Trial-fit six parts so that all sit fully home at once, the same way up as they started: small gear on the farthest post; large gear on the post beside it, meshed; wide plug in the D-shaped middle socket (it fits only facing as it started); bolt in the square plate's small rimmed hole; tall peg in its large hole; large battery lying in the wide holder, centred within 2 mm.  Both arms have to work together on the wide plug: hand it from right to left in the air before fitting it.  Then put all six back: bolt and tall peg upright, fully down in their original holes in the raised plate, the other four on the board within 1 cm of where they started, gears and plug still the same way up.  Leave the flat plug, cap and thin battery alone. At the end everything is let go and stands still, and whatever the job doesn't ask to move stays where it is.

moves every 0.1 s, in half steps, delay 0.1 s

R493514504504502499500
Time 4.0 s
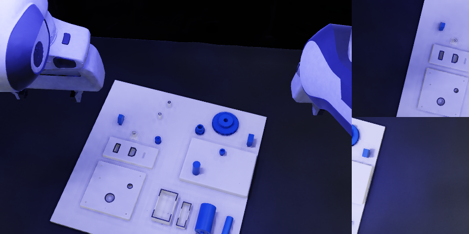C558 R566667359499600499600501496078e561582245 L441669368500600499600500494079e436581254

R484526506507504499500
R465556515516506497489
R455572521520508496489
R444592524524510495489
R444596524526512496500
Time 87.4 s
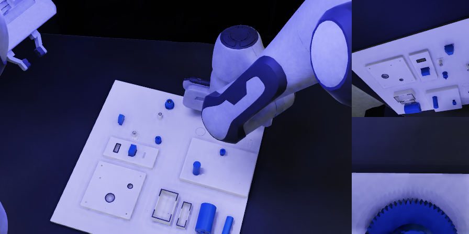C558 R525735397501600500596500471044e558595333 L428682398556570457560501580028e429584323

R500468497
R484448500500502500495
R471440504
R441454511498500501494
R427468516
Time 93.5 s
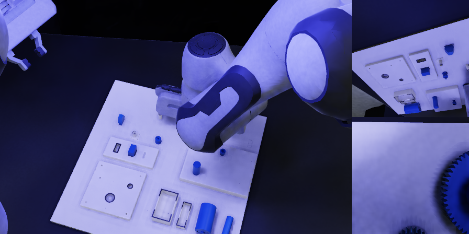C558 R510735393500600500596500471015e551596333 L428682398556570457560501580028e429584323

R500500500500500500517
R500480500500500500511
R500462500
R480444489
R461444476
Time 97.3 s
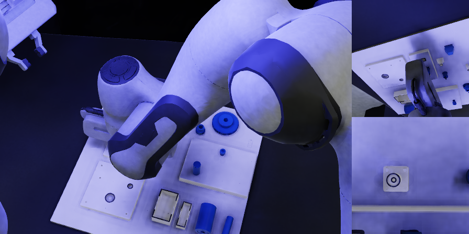C558 R471735378500600500596500471012e535599330 L428682398556570457560501580028e429584323

R507450499500498500488
R514440498
R544456502
R565478502
R595498505
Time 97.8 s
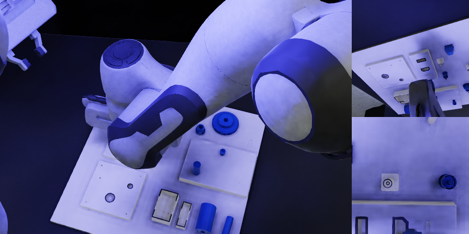C558 R477724379501600500596499471012e540593325 L428682398556570457560501580028e429584323

R606498509
R613496508500498500490
R612498507
R610498508
R613500508500498503490
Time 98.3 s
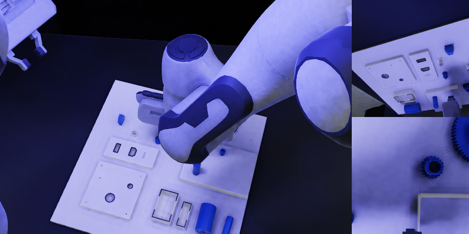C558 R504724381501600500596499472012e550587321 L428682398556570457560501580028e429584323

R614498510
R611498509
R596500507
R583504505501498502490
R552528502
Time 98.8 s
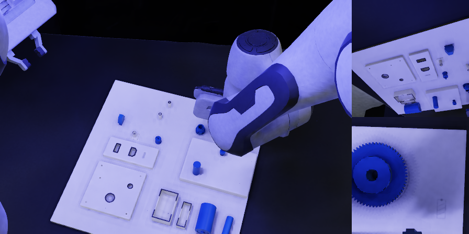C558 R532724384500600499596500473012e559585319 L428682398556570457560501580028e429584323

R534548502
R508552501
R503536503
R500514503
R498510501
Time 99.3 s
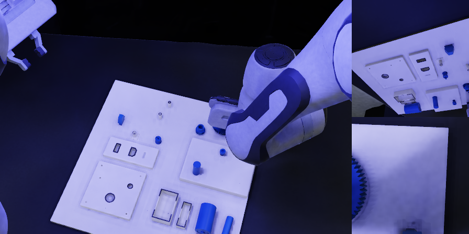C558 R538734384499600499597500474012e562589326 L428682398556570457560501580028e429584323

R500506500
hold
hold
hold
R503500500502498499514
hold
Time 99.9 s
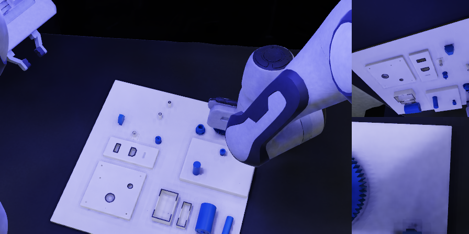C558 R538735384500600500597500474012e561590327 L428682398556570457560501580028e429584323

R502500499500500500518
hold
R497480500
R499464498
R496428495498502501507
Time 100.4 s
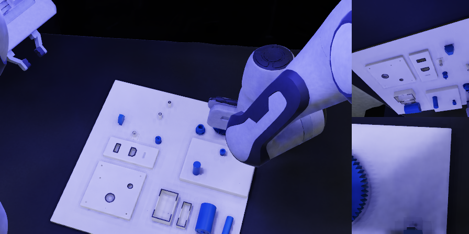C558 R538733385500600500597500474027e561589324 L428682398556570457560501580028e429584323

R492408494498502501507
R473394484499500498512
R454396474499500498509
R441400466498500501513
R446400468498502501508
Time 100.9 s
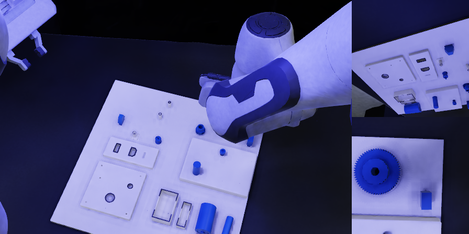C558 R531709381500600500596500473042e557578302 L428682398556570457560501580028e429584323

R447400469497502500512
R443400470499500498507
R444400472500500500512
R447400472498502501508
R445400471498502501513
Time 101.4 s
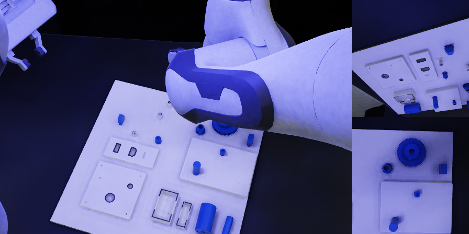C558 R516682374500600501596500472059e552575276 L428682398556570457560501580028e429584323

R443400470497502500508
R447408472499502498511
R452416475499500498506
R468442485500500500507
R480462489
